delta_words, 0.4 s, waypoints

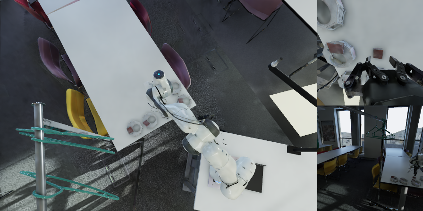R 2 1380 481, 0 100 -1, -39 1 92, 69. Camera 1442, 0 97 26, 100 0 0

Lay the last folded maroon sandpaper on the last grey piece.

R down 53 away 2 tipaway 0 open 1
